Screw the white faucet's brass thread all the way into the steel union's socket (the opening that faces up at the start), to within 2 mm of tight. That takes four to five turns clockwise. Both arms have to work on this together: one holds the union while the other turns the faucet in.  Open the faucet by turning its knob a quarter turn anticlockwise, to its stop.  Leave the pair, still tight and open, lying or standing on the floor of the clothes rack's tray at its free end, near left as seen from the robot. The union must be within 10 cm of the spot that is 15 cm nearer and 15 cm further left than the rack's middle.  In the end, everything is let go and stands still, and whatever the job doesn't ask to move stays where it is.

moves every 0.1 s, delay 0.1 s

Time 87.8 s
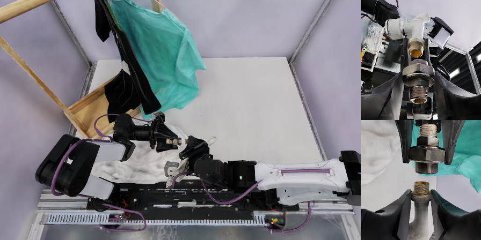C560 R500669320440537570498411546028 L492668319600500495502411546040

hold
hold
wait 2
R498499496
R496497494500499501490
R494496492
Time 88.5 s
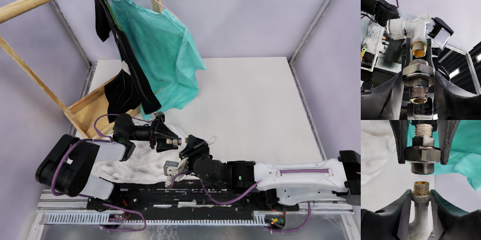C560 R500669319440536571499411545028 L492668319600500495502411546040

R493496495
R492495499
R491493501
R489490502499501503490
R491489502499501504490
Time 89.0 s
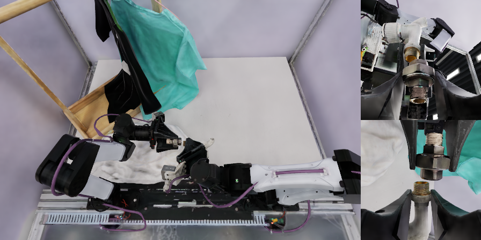C560 R498671318440538571496410544028 L492668319600500495502411546040

R493490501499501504490
R496491501499500504490
R496491501499500504490
R496491501499500504490
R496491501499500504490
R496491501499500504490
R496491500499500504490
R496494500499500503490
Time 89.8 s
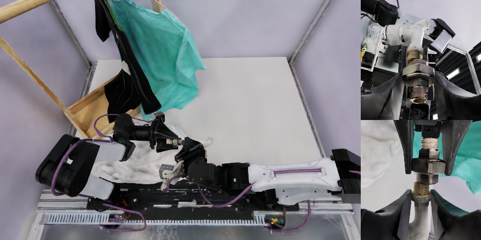C560 R497669318441537571497410544028 L492668319600500495502411546040

R496495499499499503490
R498499499
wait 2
R496501499
R494501499
R494501499
R494500500
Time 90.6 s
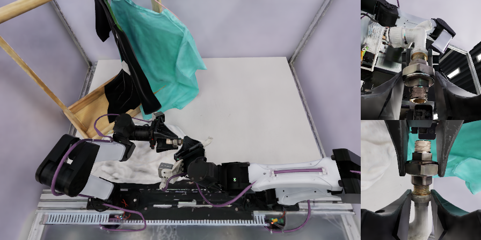C560 R496668318440536571499410544028 L491668318600500494502411545040

R496500500 L500500501514500500490
R496500500 L500500501528500499490
R496499500 L500499501540500498490
R496496500 L500496501547501497490
R496495500 L501494502551501497490
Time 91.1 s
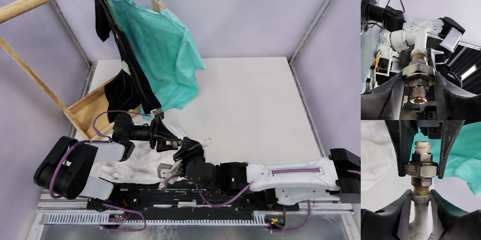C560 R496669318440537571498411545028 L491669318600500495501402520040

R496495500 L501494502553501497490
R496495500 L501494502563501496490
R497496500 L501495502573501496490
R497496500 L501495502581502495490
R498496500 L502495501586502495490
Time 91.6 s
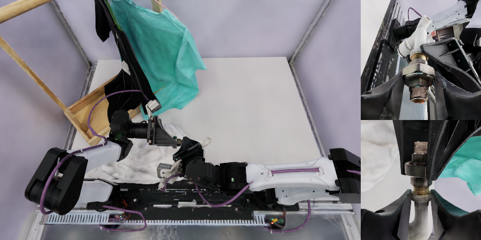C560 R495669318440537571499411545028 L491669318600500496498414449040

R499497500 L503496501587502496490
L504497501588502496490
L503499500587502496490
L503501499587502496490
R499502498 L503502499587502496490
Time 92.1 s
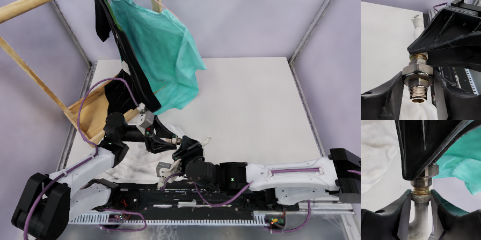C560 R495668319440535572500410544028 L491667319600499495495501400040

R500502499 L503503499587501496490
R502502499 L503502499587501497490
R504502498 L503502499586501497490
R506501498 L502502499586501497490
R507501498 L502502499587501496490
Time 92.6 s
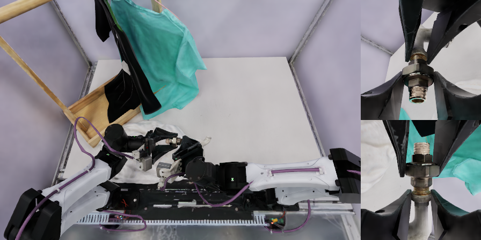C560 R495668319440536572500410544028 L491667318600500495497586450040

R510502498 L502499499588501495490
R512502498 L502499498588501495490
R511502498 L502499498564501497490
R510501498 L501498498541500498490
R509500498 L500498499520499499490
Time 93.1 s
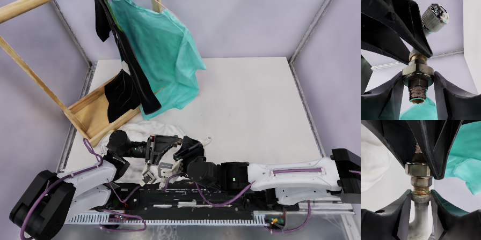C560 R496668319440536571499410545028 L492668318600501493502593536040

R508500498 L499501499508499500490
R508502499 L499502500
R508504499 L500504500
R508504499 L500504500
R507505499 L500504501
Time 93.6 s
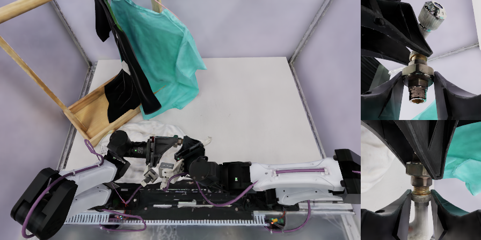C560 R496667318437535570500411545028 L492667317600501493503589545040

R506504500 L499504502497499501490
R506504501501502497490 L499504503497499501490
R506503502501502497490 L499503502
R505503502501502497490 L499503502
R505503502501502497518 L499503502
R505503502501502497518 L499503502
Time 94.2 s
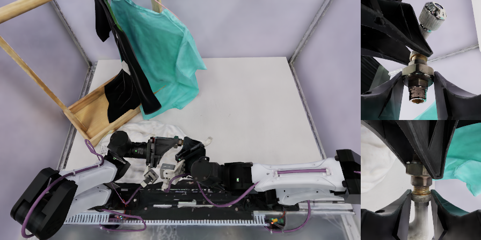C560 R496667318437535569500411546028 L492667317600501493503590544040

R505503502501502497517 L499503502
R504505502500501497500 L500497500
R502505502 L500494499
R501504501 L500494498502501499490
R500504501 L500493498503501498490
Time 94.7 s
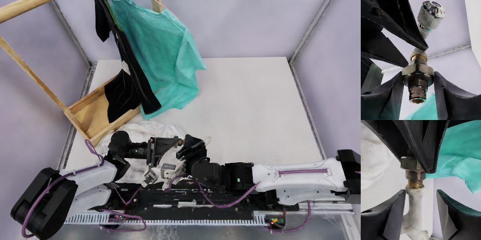C560 R498667318438535571500410544045 L492670318600503495499592540040

R504499491500493503522 L501493498503502498490
R507494481500486507522 L501493498503502498490
R515490476500479510516 L501493498504502498490
R514485473499473514500 L500492498505501498490
R516490479499470514500 L500492498504501498490
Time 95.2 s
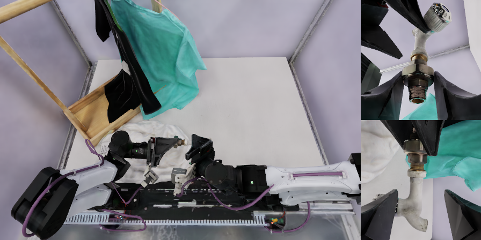C560 R505665314429530564501410543066 L492670318600503495500592539040

R517497484500469513500 L500494498504501499490
R518502490500468511500 L500495499503501499490
R516504489501466511500 L500496500
R511507489501464510500 L501498501
R504512486500463507500 L501498501
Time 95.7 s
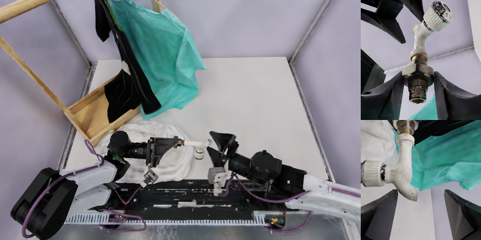C560 R520663318413511548511410542066 L491668317600501494501591541040

R496513482499463505500
R490510480499464505500 L501499501490499501490
R487502480501467507500 L501499501482499501490
R486499482502471507500 L501499502476499502490
R488498484502475507500 L501501503473499502490
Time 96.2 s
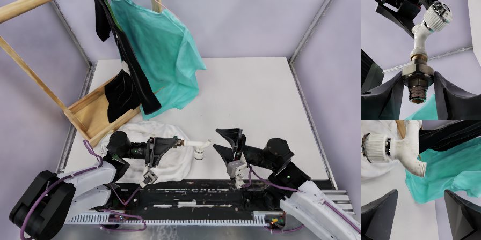C560 R522669320404509526505411546066 L491667317600501494502594535040

R492496487503478507500 L502504504471499503490
R495495491503481506500 L502505504471499503490
R496496491502484505500 L502505504475499503490
R495497489516486502500 L502503503459499504490
R495497487531489499500 L502503503442499505490
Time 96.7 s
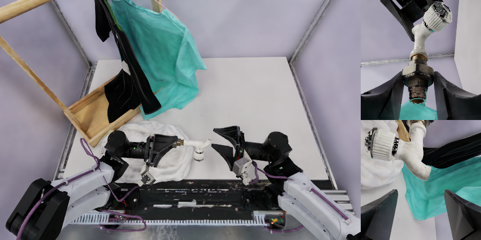C560 R521669320401503513503410543066 L491668317600501493500600509040

R496499489544491497500 L502503503426499506490
R497499491551493496500 L501505502417499506490
R497499492539494497500 L501510500411500507490
R497499492526494498500 L500512499409500508490
R497498493513494499500 L500510498408501507490
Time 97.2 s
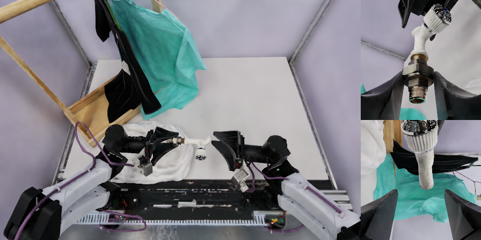C560 R522668320401501511499400497066 L492666319600500494496574432040

R497500493506494499500 L501507497408501507490
R497503493502494499500 L500506495408501506490
R497504493500494499500 L500502494410501506490
R497504494499495499500 L500496494412501505490
R498502495499497500500 L501494494412501504490
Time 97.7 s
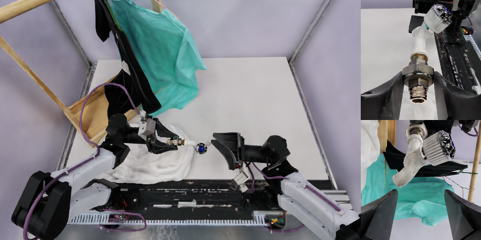C560 R521668318400501508498400491066 L492670319600501494495479402040

R499501497 L501493495413501504490
L500492495413501504490
L500491496413500504490
L500489497414500504490
L500490498413500504490
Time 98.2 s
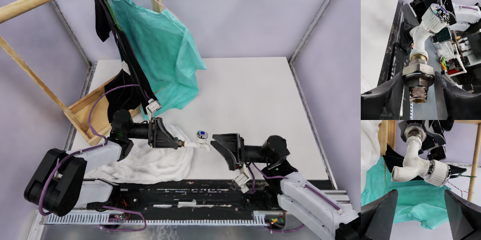C560 R521667318400501506499401490066 L492670318600501494499406465040

L499493498413500504490
L499496499434500503490
L498499500456500503490
L498499500475500501490
L498500499485500501490
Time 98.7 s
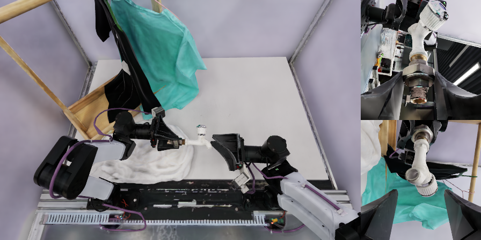C560 R521668317400501506499400491066 L492668319600500494501405531040

L499502499490500501490
L499504498492500501490
L499505498493500501490
L499505498493500501490
L499506498494500501490
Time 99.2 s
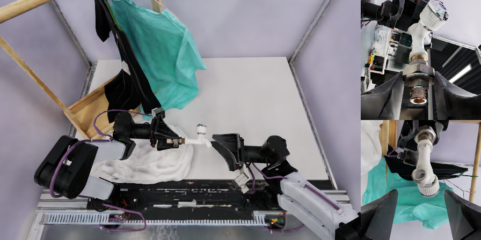C560 R521668318400501506499400491066 L492667319600499494501407535040

L499505498495500501490
L499503499
hold
hold
hold
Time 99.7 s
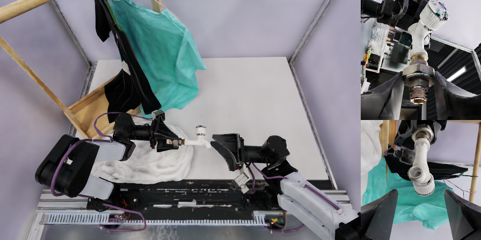C560 R521668318400501506499400491066 L492668319600500494502408540040

R493500498502500499500
R486501495505500499500
R487501496505500499500
R487500500507502500500
R490497505509504500500
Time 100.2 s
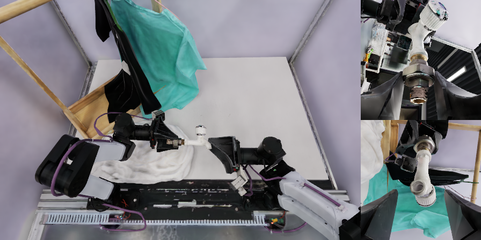C560 R517669315400502503498400491066 L492668319600500494502408540040

R488496503510503501500
R492494503509502501500
R493492504509503501500
R494491504509503502500
R491490503510502502500
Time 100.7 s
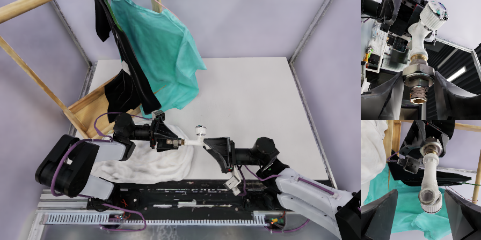C560 R513671315400504504496401487066 L492668319600500494502408540040

R490491504509502502500
R491489504509502502500
R493487504509502502482
R496483503509501503482
R498484504508501503487
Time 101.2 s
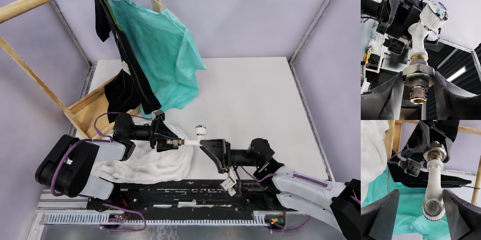C560 R511672315400504505495402483050 L492668318600500494502408540040

R498487504506501502500
R498487504505501502500
R498487503505501502500
R498488503505501502460
R498491502504500502460
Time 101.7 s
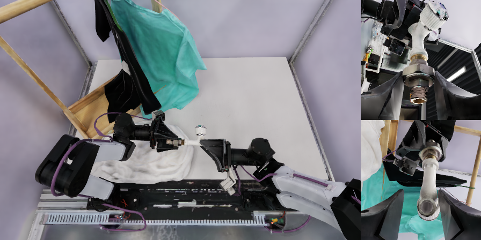C560 R510670316400503506496402481038 L492668318600500494502408540040

R499494500502500501463
R500499500500500500478
R500500500500500500478
R500500500500500500478
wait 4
R500499500478500501490 L501499500521500499490
R500500500457500503490 L501498500541500498490
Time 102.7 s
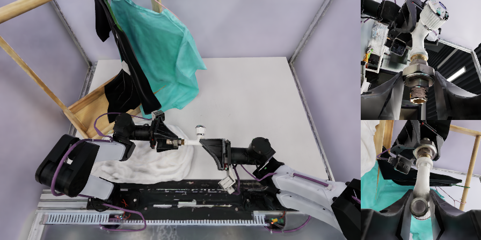C560 R510669316400502506497402480023 L492669319600500495502408538040

R500499500438500504490 L501497500559500497490
R500499501428501505490 L501497501568500496490
R500503502422501504490 L501499501572501496490
R500506501418500504490 L501502502573500497490
R500507500416500504490 L502502503573500497490
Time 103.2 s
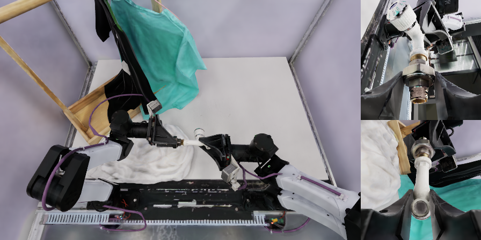C560 R509668316400501504501414552023 L491667318600499495497406465040

R501507500416500504490 L502501503574500497490
R502507499416500504490 L503501502574501497490
R502507498416500503490 L504501502573501497490
R502507498415500504490 L504500501574501497490
R502507497415500504490 L503501501574501496490
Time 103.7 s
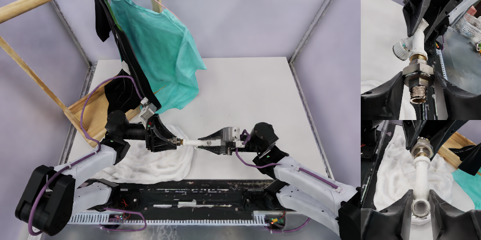C560 R509668317400500504504490599023 L491667319600500494495467406040

R502507496415499504490 L503502499574500496490
R502507495415499504490 L503503499574500496490
R502504495416499504490 L503501500575500496490
R502501497417500504490 L503499501576500496490
R502499497418500505490 L503498502577500496490
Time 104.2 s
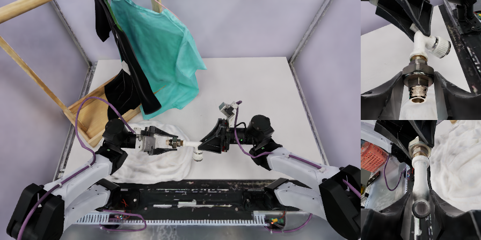C560 R509670316400501505504576564023 L491668317600501493494550414040

R502499497418500505490 L503498502577499495490
R502499497440500504490 L503498503557499496490
R503499497462500503490 L503499502537499498490
R503498497481500503524 L503497502521500499490
R503499497490500502524 L503498501511499499490
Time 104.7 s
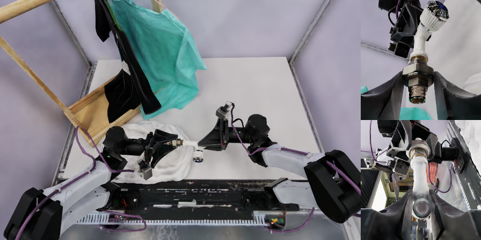C560 R509669316400501506502600504023 L491668318600501493496591460040

R503502496494499502523 L503501501505499500490
R503504496496499501500 L502501501
R503506496 L501502501
R502504498 L500502501
R501502499 L500502500
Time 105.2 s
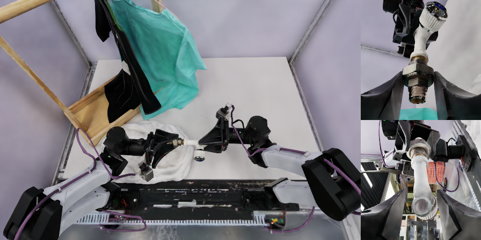C560 R509669316400500506500600498046 L492667318600501494497594465040

R512501498501499499522 L500502500
R523501497501499499522 L500502499
R533501496500500499516 L500502499
R537500494 L500502499
R525501492500497499500
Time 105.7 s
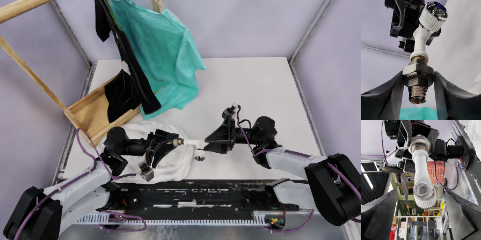C560 R517668317400499509499600499068 L492668318600501494497593465040

R513502492499496499500
R503504492521495497500 L500500500477500501490
R501504493544497495500 L500500500455500503490
R501503496564498494500 L500499501435500504490
R500500498575499494500 L500494503425500504490
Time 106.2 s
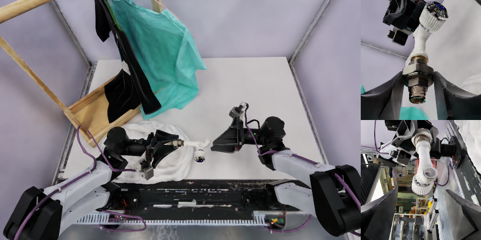C560 R521669315400500507501596526068 L492670317600502494495579439040

R499500501580499494500 L500490503421500504490
R498502503581499494500 L499490502418500504490
R498502504582500493500 L499490500417501503490
R499501506582501494500 L499488498416501503490
R499501507583502494500 L499486498418501502490
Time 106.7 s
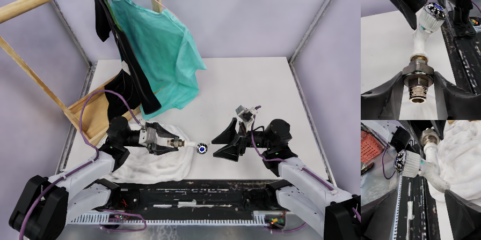C560 R521668313400499503503533594068 L492672319600503495495494400040

R499503508582503494500 L499482499419501502490
R500508507580503493500 L499480500421501501490
R500510507579504493500 L499480501421501501490
R501509508579504493500 L499480502421501501490
R501508508580504493500 L498480502421501501490
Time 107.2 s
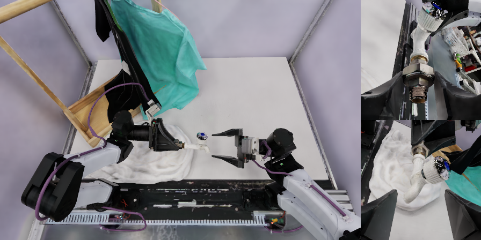C560 R521667314400499502502431573068 L492673318600503495501409460040

R501507508580504493500 L498480503421501501490
R501505507581504494500 L497482502421501501490
R492504506559504495500 L497485501443501501490
R485500505539503497500 L496489499464501500490
R479496505521503498500 L496489499483501499490
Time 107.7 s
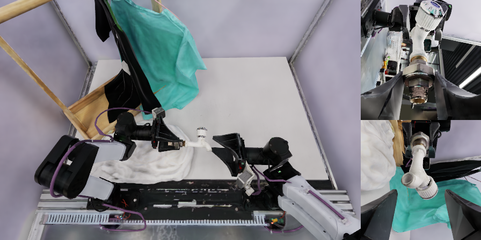C560 R519669314400501502499401511068 L493670319600501495503404529040

R482496508512504499500 L496491499492501499490
R486494510508505500500 L496494499495501499490
R491491511507505501500 L496495499497501499490
R492488510506505502500 L497496499
R492487508506504502500 L497498500
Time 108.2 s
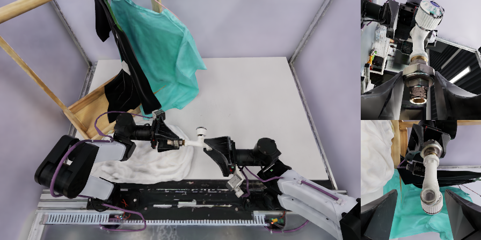C560 R514673315400504503496400506068 L492668318600500495502407537040

R490486506505503502500
R489486506505502502500
R488487507504503501500
R491487507504503501500
R494487507504503502481
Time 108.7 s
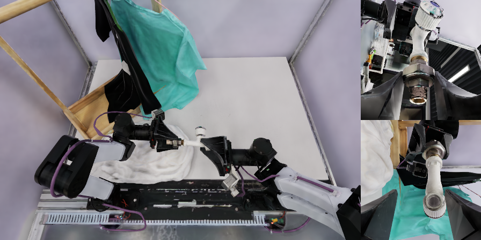C560 R510672315400504503496400505068 L492668318600500494502407537040

R497488507504503502481
R498490506504502501485
R498491505503502501500
R498492505
R498493504
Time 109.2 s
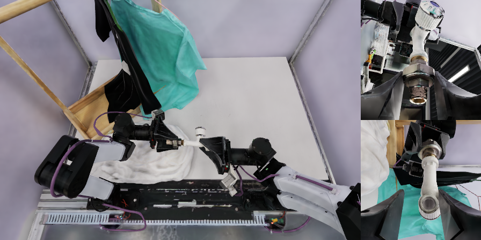C560 R510670316400502505498400502049 L492668318600500494502407537040

R498495502
R499499501500500500460
R500501500499500499460
R500502500499500499464
R500503500499500499478
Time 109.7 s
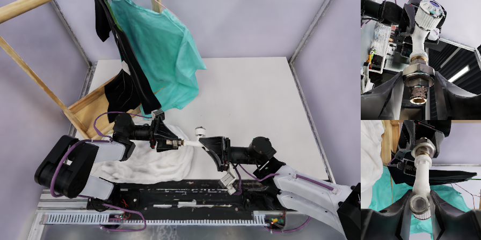C560 R510668316400501506499400500024 L492668318600500494502407537040

R500503500499500499477
R500503499499500499477
R500503499
R500503500
R500503499
R500503500
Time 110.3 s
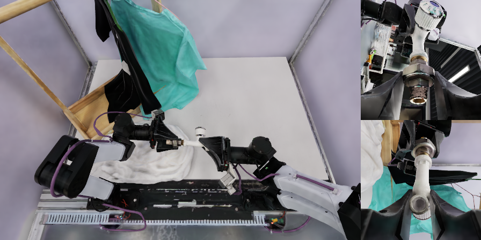C560 R510668317400502506498400500024 L492668318600500494502407537040

R500503500
R500503500
R500503500
R500503500
R500502500
R500502499
R500502499
R500502499
R500502500
R500502499
R500502499
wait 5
R500501500477499501490 L500499500523500499490
R500501499455499503490 L501498500546500498490
R500500500435499504490 L501497500565500496490
R500496501425500506490 L501493501578501495490
R500497500420500506490 L501494502582501494490
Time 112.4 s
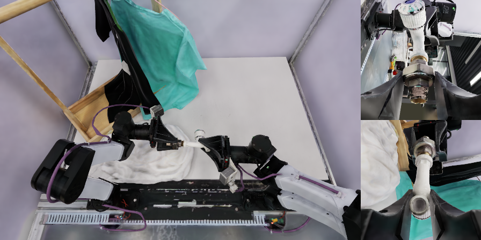C560 R509670316400503505499411545024 L491669318600500495500400493040

R500497500417501506490 L501496503584501495490
R500498500416501506490 L501497502584501495490
R501497500416501506490 L501497502585501495490
R501496500416501507490 L502497502585501495490
R502496500416502507490 L502497502585501495490
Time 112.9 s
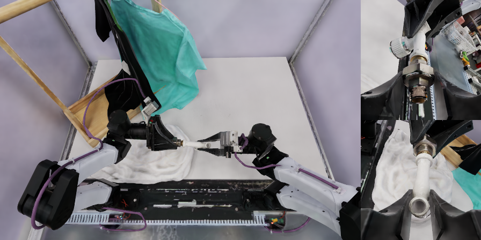C560 R509670316400503503502487599024 L491668318600500495495449414039

R502496500416502507490 L501498501585501495490
R501495500416502506490 L501499500586500495490
R501493501417502506490 L501499501586500495490
R501491502418502507490 L501497503587500494490
R502488503420503507490 L501496504588500494490
